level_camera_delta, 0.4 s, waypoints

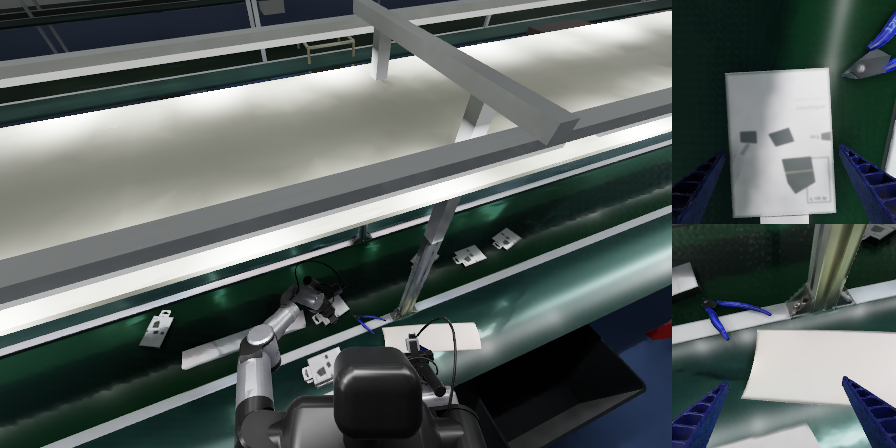R 246 1196 391, -14 59 80, 99 2 16, 103. L -44 1260 576, 34 91 25, 57 1 -82, 103. Camera 1284, -1 76 65, 100 2 0

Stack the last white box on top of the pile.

L498516500500499500494
